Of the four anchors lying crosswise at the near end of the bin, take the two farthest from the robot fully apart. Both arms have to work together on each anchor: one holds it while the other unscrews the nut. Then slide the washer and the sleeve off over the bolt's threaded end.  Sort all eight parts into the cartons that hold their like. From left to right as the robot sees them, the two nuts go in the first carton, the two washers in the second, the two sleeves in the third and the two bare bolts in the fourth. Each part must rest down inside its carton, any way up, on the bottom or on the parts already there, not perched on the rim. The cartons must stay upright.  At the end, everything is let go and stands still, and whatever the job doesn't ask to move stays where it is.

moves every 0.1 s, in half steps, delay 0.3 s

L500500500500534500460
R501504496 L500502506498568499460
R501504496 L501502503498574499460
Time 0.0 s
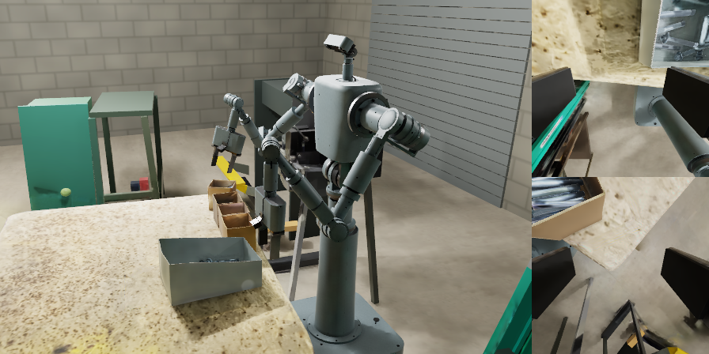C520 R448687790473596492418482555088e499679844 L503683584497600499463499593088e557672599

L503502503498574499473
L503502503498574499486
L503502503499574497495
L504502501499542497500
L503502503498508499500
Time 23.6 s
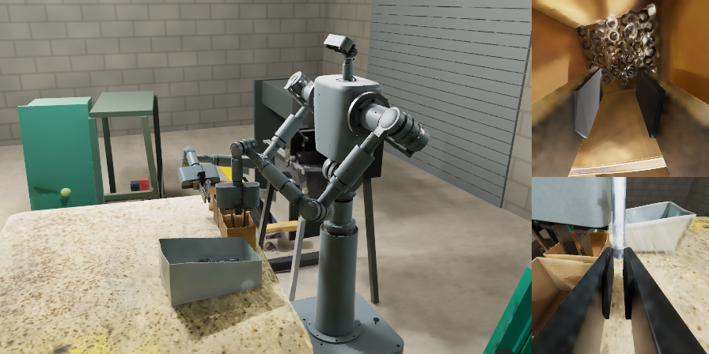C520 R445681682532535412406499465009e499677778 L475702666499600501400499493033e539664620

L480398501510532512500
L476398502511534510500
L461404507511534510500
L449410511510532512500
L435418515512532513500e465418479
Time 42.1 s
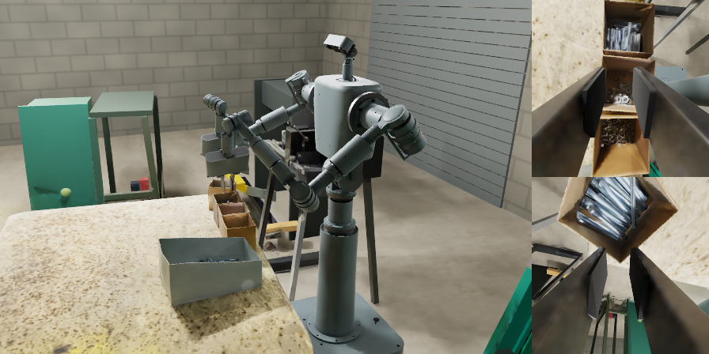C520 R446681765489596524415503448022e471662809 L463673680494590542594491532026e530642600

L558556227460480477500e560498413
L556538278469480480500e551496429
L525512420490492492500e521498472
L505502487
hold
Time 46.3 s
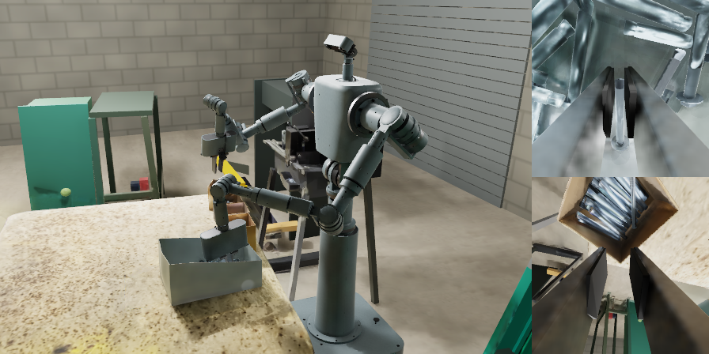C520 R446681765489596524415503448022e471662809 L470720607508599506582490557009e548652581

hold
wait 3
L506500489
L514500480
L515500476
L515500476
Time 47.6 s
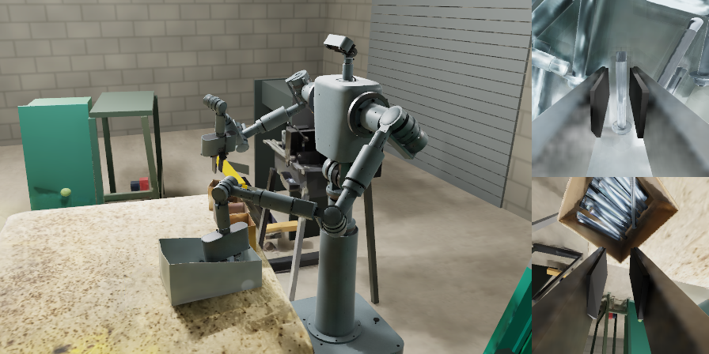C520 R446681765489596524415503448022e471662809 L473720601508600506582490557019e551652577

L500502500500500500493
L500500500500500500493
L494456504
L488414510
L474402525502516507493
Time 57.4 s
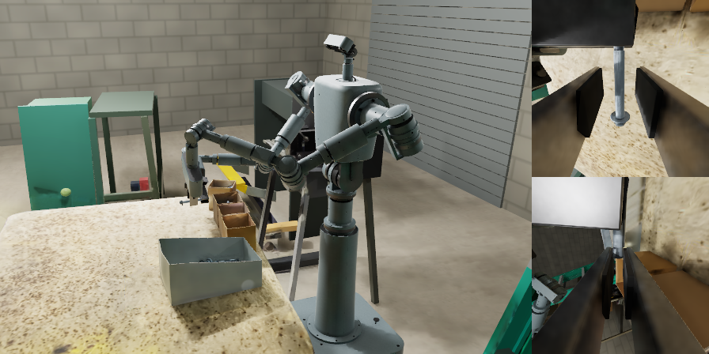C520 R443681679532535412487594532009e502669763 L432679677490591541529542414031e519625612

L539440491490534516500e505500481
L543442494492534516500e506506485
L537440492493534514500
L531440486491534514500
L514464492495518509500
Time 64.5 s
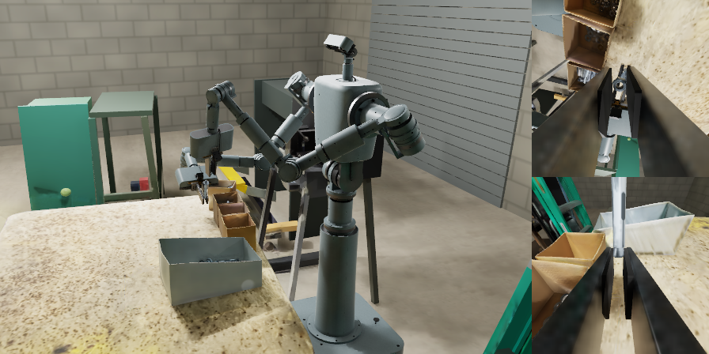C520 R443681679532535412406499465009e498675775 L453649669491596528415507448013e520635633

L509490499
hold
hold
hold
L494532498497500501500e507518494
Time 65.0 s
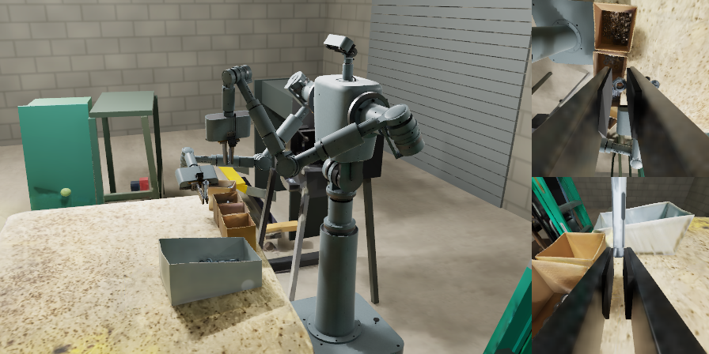C520 R443681679532535412406499465009e498675775 L467639667495598518408502462013e519632632

L483612494491504501500e525564477
L486708486484512498500e551610461
L512778485479522494500e579642454
L548792492479530492500e595642460
L572756501483530494500e595620469
L563668504489522494500e567576480
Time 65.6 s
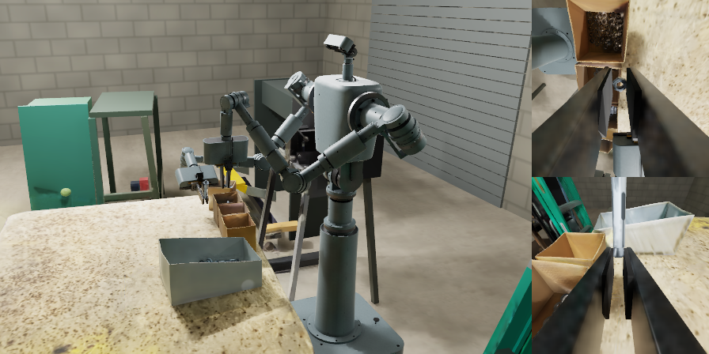C520 R443681679532535412406499465009e498675775 L464669666494599510405498469013e526646627

L532568501495510496500e528528493
L506512500
hold
hold
hold
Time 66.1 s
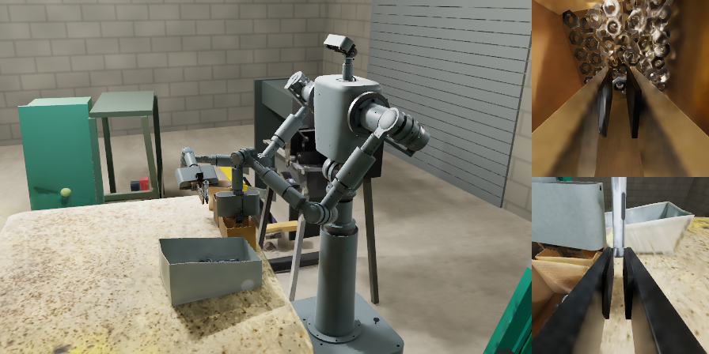C520 R443681679532535412406499465009e498675775 L475714666500600500401500487013e542668621

L500500500500500500520
L500500500500500500520
L500500500500500500507
hold
hold
hold
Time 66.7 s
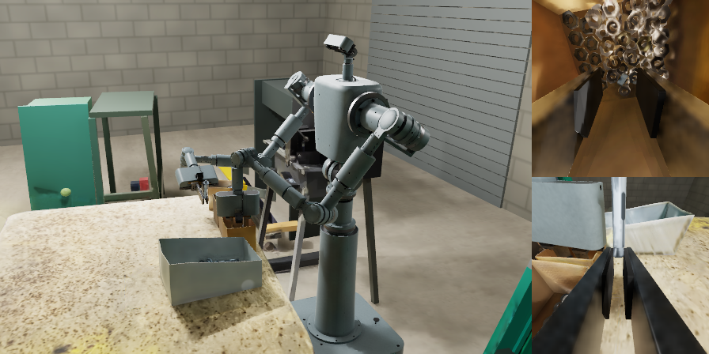C520 R443681679532535412406499465009e498675775 L475714666500600500401500487033e542668621

L500450500
L498402499
L488384504508514507500
L487388506515528512500
L482390504515530512500e466444460
L473390503515530512500e462434454
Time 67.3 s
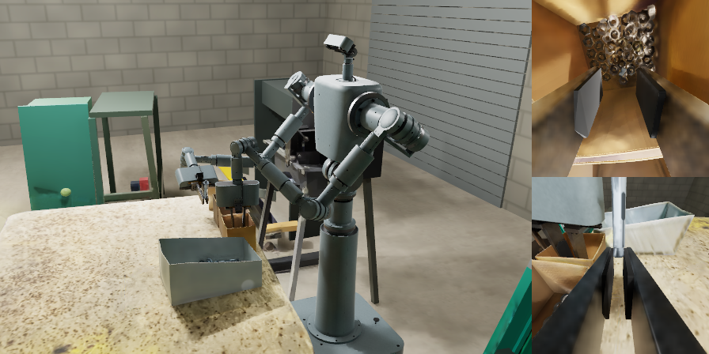C520 R443681679532535412406499465009e498675775 L475701666499600501401499490033e538663621

L458392499512530513500
L445398503514530514500
L431410507515530512500
L420416509515532512500e461410479
L413422511515530512500e464404482
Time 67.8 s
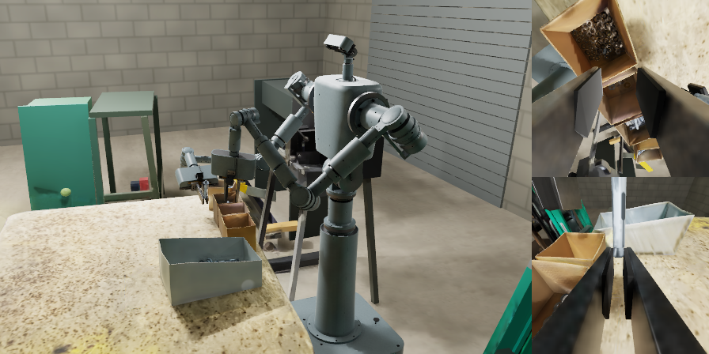C520 R443681679532535412406499465009e498675775 L467672667491598516402488518033e529648614

L410428507513530511500
L450460503506516507500
L489486500
hold
hold
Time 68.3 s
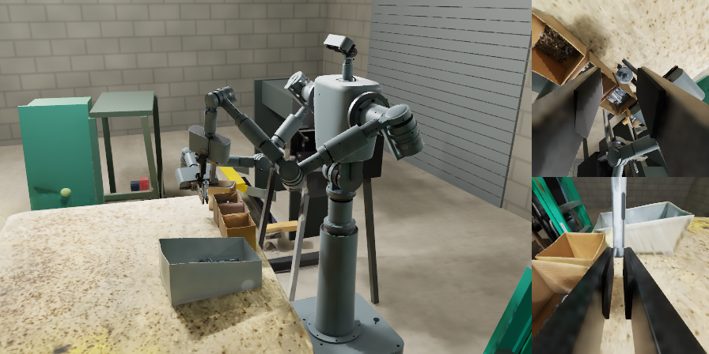C520 R443681679532535412406499465009e498675775 L447652670487594532413474542033e520628612

hold
L500512504
L501522509
L504526512
L503520510
L499522508
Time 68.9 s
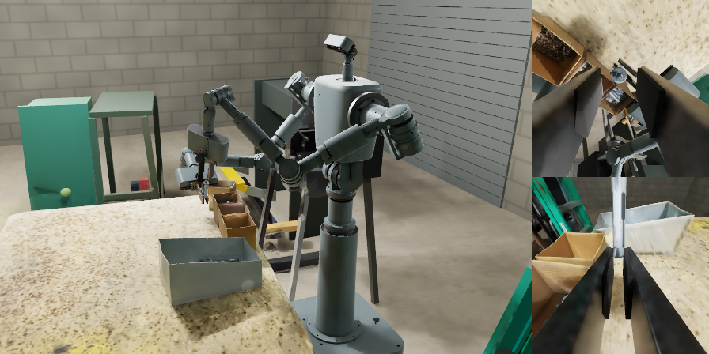C520 R443681679532535412406499465009e498675775 L446653670487594532413474542033e520627612

L497524508e503504491
L499526508e504504489
L499526508
L498518506
L499506502500500500483
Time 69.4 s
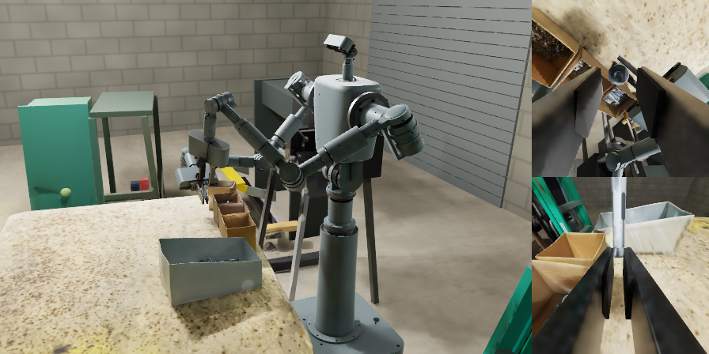C520 R443681679532535412406499465009e498675775 L446659674487594532414473543033e521630612

L500500500500500500483
L500500500500500500494
L500500500500500500495
L500500500500500500495
L503474491500500500505
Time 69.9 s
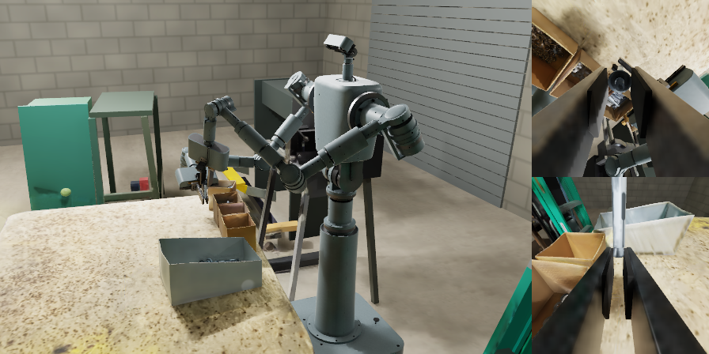C520 R443681679532535412406499465009e498675775 L446662674487594532413473542022e521631612

L507446481
L536436511493516502500
L568438542487532501500
L576438554487536501500
L576436554486534503500
L541464532493520502500e491470514
L509490510e496484499
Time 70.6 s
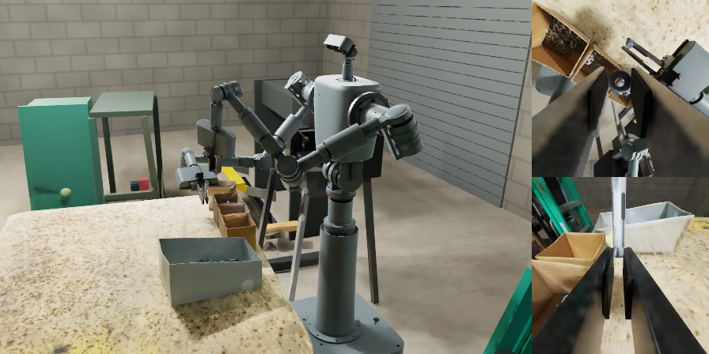C520 R443681679532535412406499465009e498675775 L456649678492596528421477556022e519625613

hold
hold
hold
L497516501497502501500e501510503
L495562502493510502500e505534508
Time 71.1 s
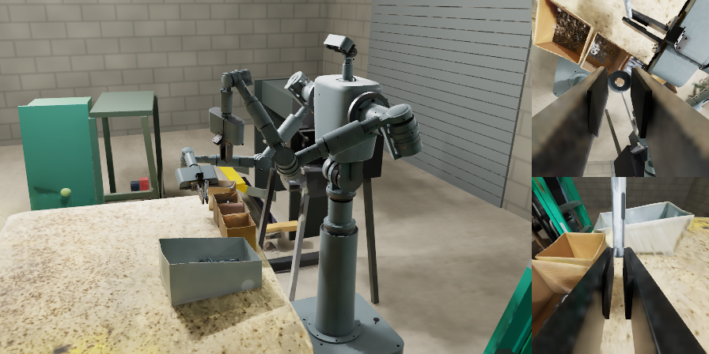C520 R443681679532535412406499465009e498675775 L464642684494597524429479567022e517621617

L496620505489520500500e513566516
L502668507484528498500e523592523
L516696510481536499500e534606529
L532698516481544499500e543610533
L546692521482546498500e548606537
L551664525485542499500e549590535
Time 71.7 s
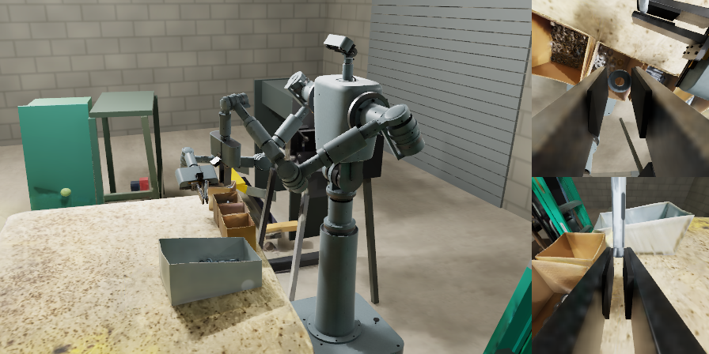C520 R443681679532535412406499465009e498675775 L463670684496599514442486580022e521634620

L546624521488534498500e541568528
L533574514492520497500e525540518
L517528506498506499500e511516504
L504504501
hold
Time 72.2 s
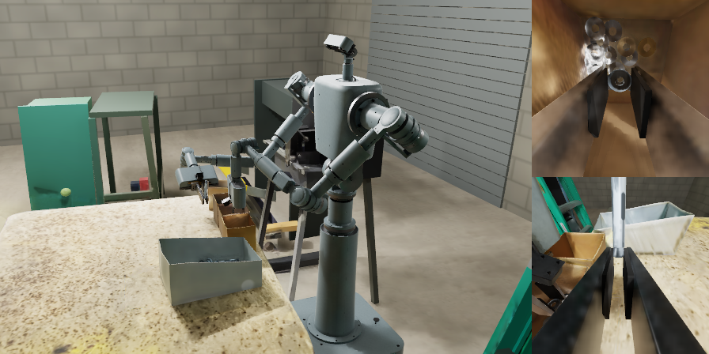C520 R443681679532535412406499465009e498675775 L473712688500600500475499597022e531656628

hold
hold
L500500500500500500514
L500500500500500500509
hold
hold
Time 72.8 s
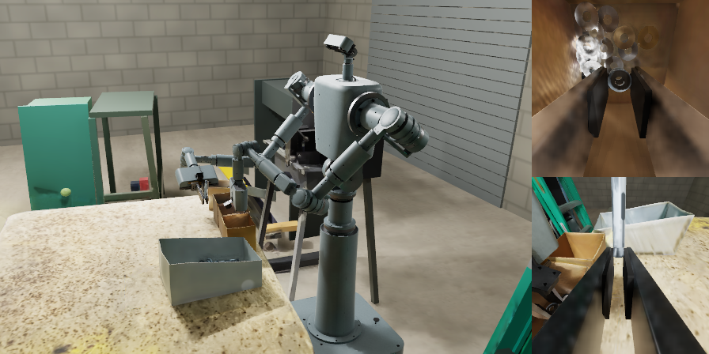C520 R443681679532535412406499465009e498675775 L474714689499600500477500597026e532658629

hold
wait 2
L500456500
L498412499
L492398499506516507500
L490394498511532510500e486476486
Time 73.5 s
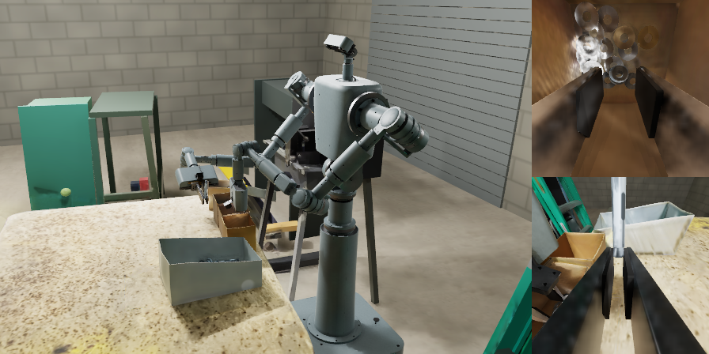C520 R443681679532535412406499465009e498675775 L474712689500600500477500597031e532657628

L488398493511534510500e485474482
L485400494513532511500
L476400485510532512500
L468404478510532512500
L456412469511534510500
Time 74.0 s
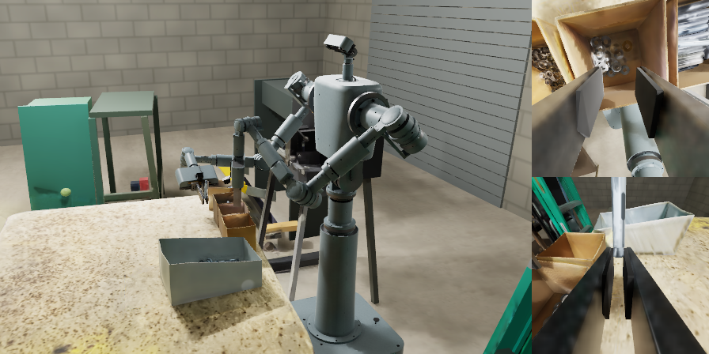C520 R443681679532535412406499465009e498675775 L472686689494599508499492600031e527649625

L445420458511532510500
L437430451511530510500e485436443
L432438447513532511500e488434445
L429440444510532512500
L430442447510532512500
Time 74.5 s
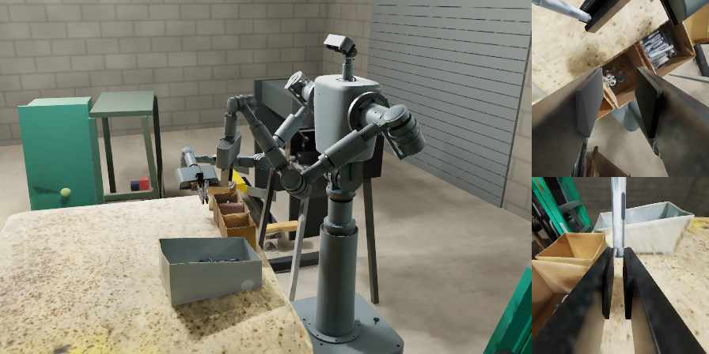C520 R443681679532535412406499465009e498675775 L462662681489597522533483593031e522636616

L460468468506516507500
L491490490
hold
hold
hold
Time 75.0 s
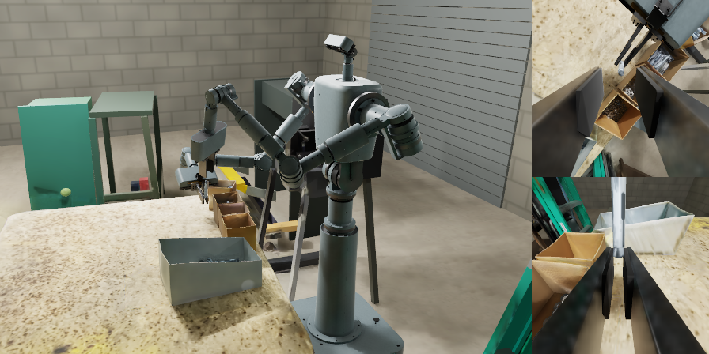C520 R443681679532535412406499465009e498675775 L447650670486594532555480581031e520624607

L499512504
L497522508
L498528510
L498528510
L497524508
L497524508501500498495
L497526508500500500495
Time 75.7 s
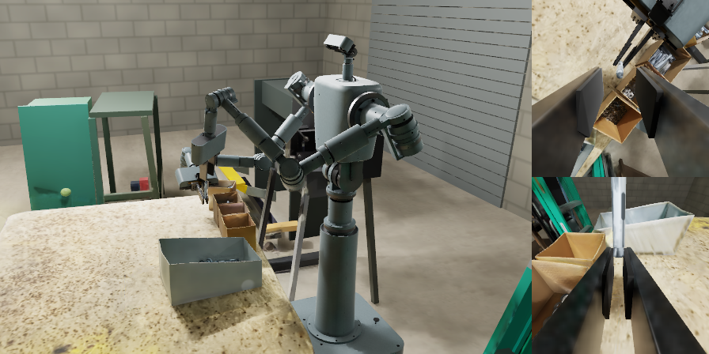C520 R443681679532535412406499465009e498675775 L447654671487594532555480581031e521626608

L497526508
L499526508
L497528509
L498516506501502498481
L501504503501502498481
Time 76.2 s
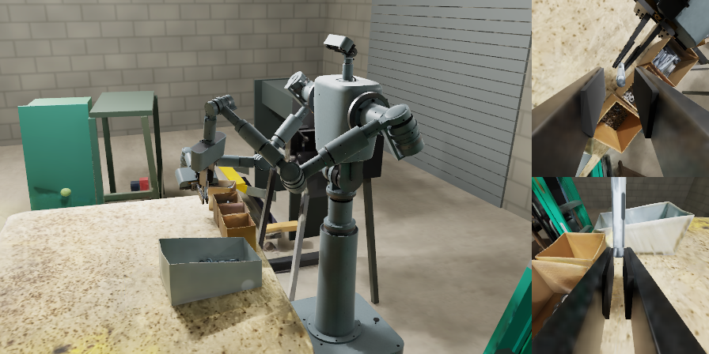C520 R443681679532535412406499465009e498675775 L446661673487594532554480581027e521629609

L500500500500500500495
hold
hold
hold
L506458485
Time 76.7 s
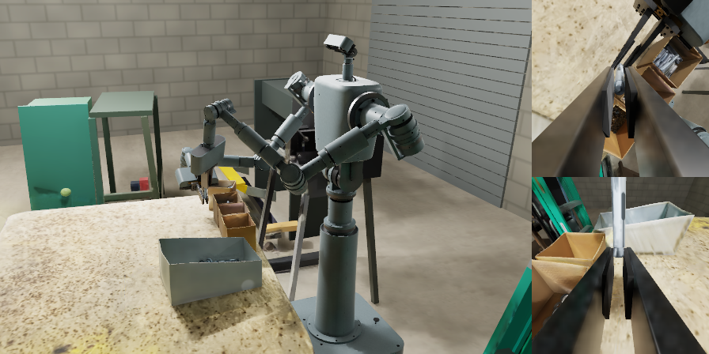C520 R443681679532535412406499465009e498675775 L445664674488594533555479581009e521630609

L511414470
L510398467
L509398465
L503440480
L500484496
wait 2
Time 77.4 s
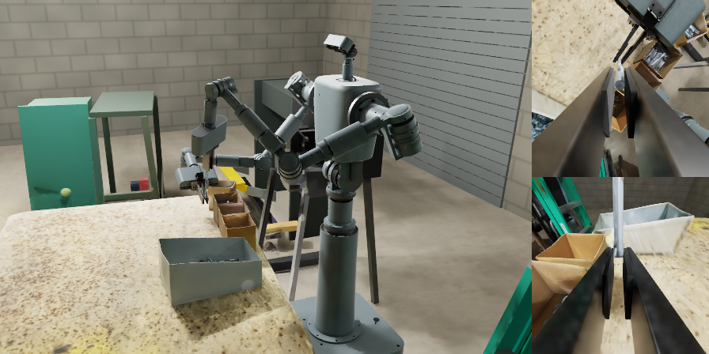C520 R443681679532535412406499465008e498675775 L448643668488594533555479581009e519620607

R504500508505498504493e497500503
R510504531518490515493e486498516
R514510561534482529493e469496531
R512516594549478541493e456492545
R510524625561478548493e450488556
R502526656574478553493e441484568
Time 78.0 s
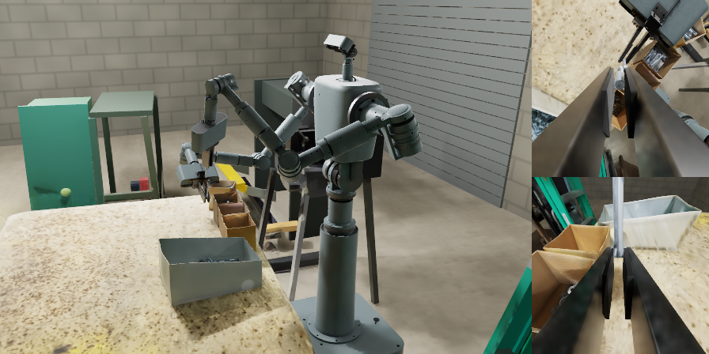C520 R445682684534545418408495460008e495674778 L448642667487594533555479581009e519619606

R493518676581484553493e439478573
R488506689581492553493e445474576
R488494689576496549493e450474578
R493484676569502544493e456472573
R496478650556504538493e464474563
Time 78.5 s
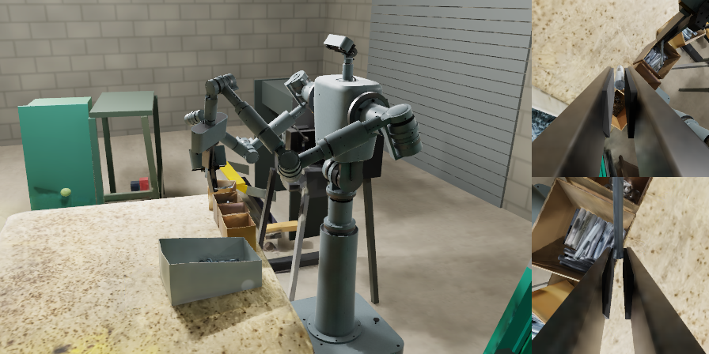C520 R447687724512595472422492438008e481670794 L448642667487594533555479581009e519619606

R502478611542504526493e475478546
R500484564524504515493e486486527
R498494523509502505493e496496511
R499500504
hold
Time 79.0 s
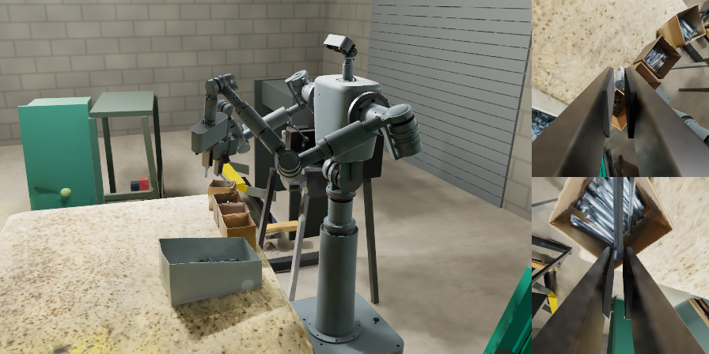C520 R447683763480595525422500437008e472664809 L448642667487594533555479581009e519619606

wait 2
R500532500e514516514
R500596500e541544534
R505608504e548548539
R506554507e525524520
R503512503
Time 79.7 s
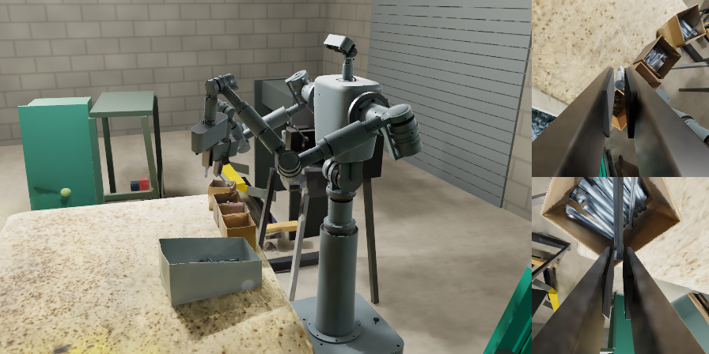C520 R445688764478594526422499438008e473665812 L448642667487594533555479581009e519619606

hold
hold
hold
L500506504500502500500e500504500
L498522516503510503500e504518501
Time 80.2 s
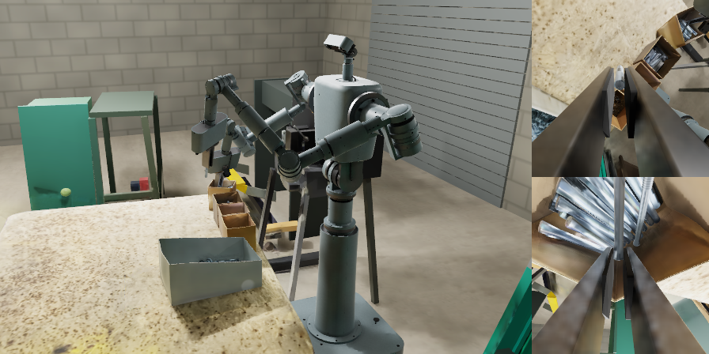C520 R446699764478594527422499438008e478670816 L448642667487594533555479581009e519619606

L499544532509520505500e508536503
L503564544512526509500e513554505
L507578556513532511500e517566506
L512588566517538513500e522572510
L516592574520540516500e527580512
L524594581521538518500e536586513
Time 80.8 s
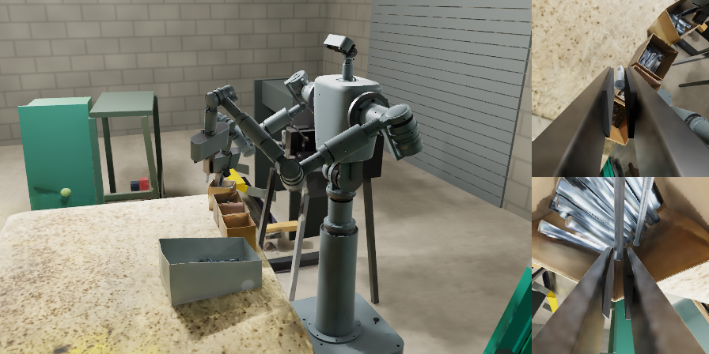C520 R446699764478594527422499438008e478670816 L448652676488590541569478569009e522628607

L530592581523536519500e539584514
L535586579522536521500e543582516
L536578577521532523500e544576518
L536566571520526520500e545568517
L533556561518522520500e541558515
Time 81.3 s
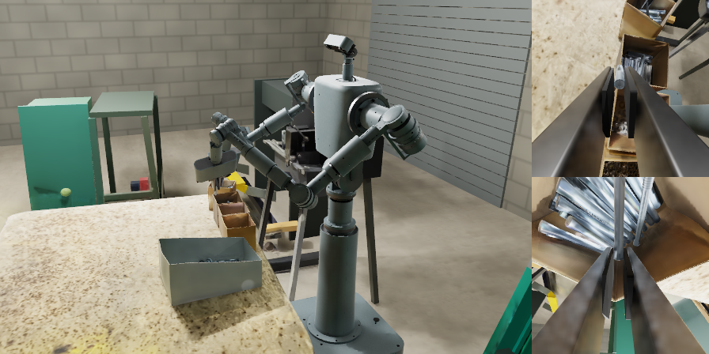C520 R446699764478594527422499438008e478670816 L453676696491579561592484535009e530648610

L528544551515516518500e536546513
L523530536510510512500e528534510
L516518521506508507500e514518507
L506508507e505506504
hold
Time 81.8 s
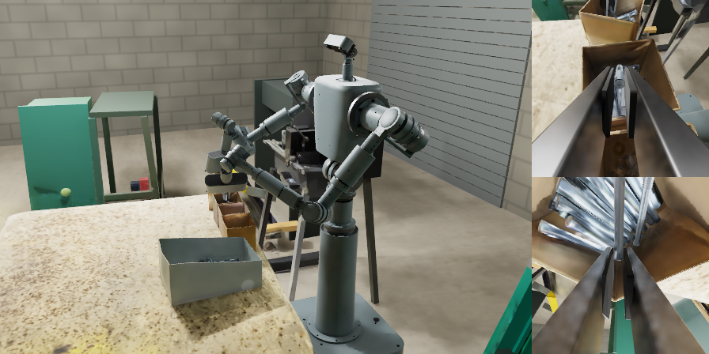C520 R446699764478594527422500438009e478670816 L460690713492566575599499512009e540664614

hold
hold
hold
R500500500500500500514 L500498500500500500508
R500500500499500502507 L500500500500500500508
hold
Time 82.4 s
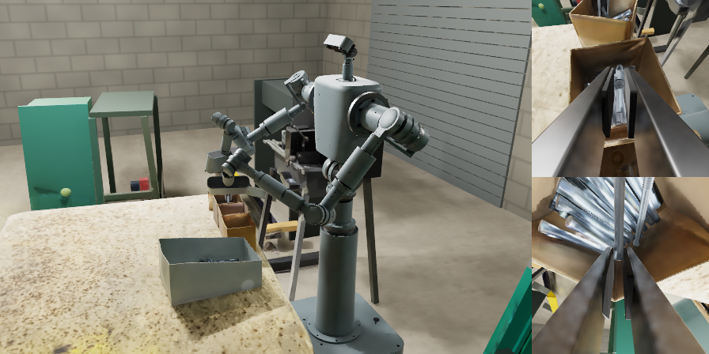C520 R446699764478594527422500438009e478670816 L462692715492564576600501510009e542666615

hold
hold
hold
hold
R500466500 L500456487
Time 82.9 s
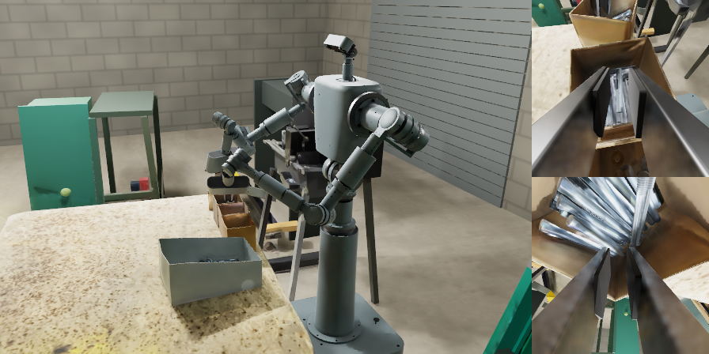C520 R446699764478594527422499438015e478670816 L462692715492564576600501510017e542666615

R500430500 L503412474
R496416499498500499525 L499398461499498502523
R497416497498500499525 L501404451500498500523
R497452497499500502509 L500446470500500500507e486470469
R499488497 L498486493e493486485
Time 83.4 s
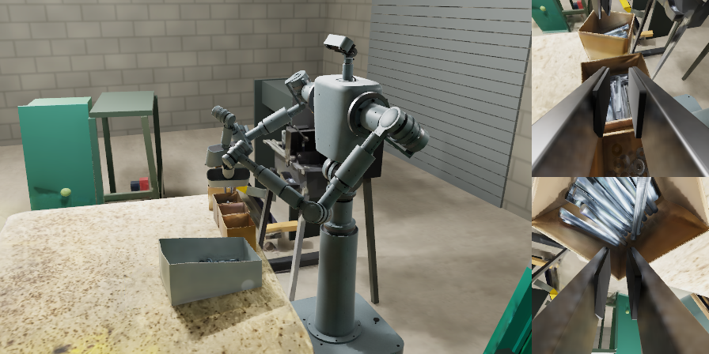C520 R447690766479594528421500438023e475667814 L462681712492564577600500510025e540663612

hold
hold
hold
hold
hold
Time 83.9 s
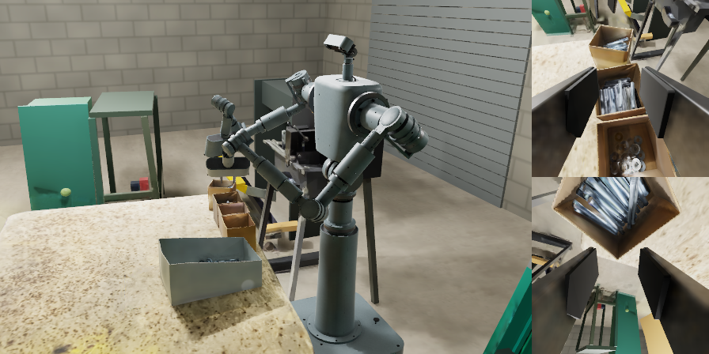C520 R446681765478594527421499439040e471663810 L463670707492564577599501510040e537658607

hold
hold
hold
hold
hold
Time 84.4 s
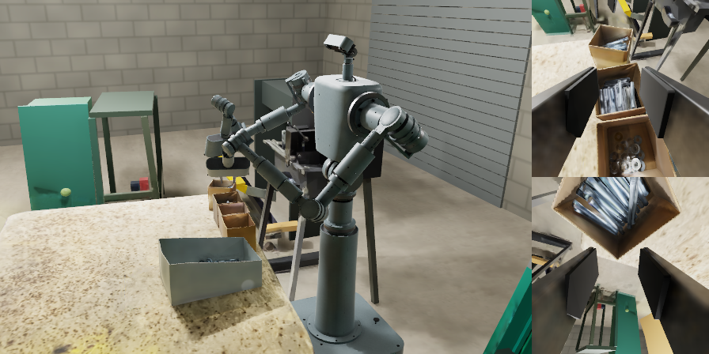C520 R446681765478594527421499439040e471663810 L463670707492564577599501510040e537658607

hold
hold
hold
hold
hold
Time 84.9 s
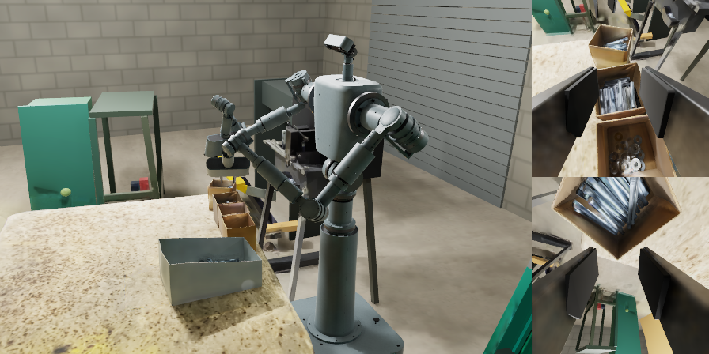C520 R446681765478594527421499439040e471663810 L463670707492564577599501510040e537658607

done
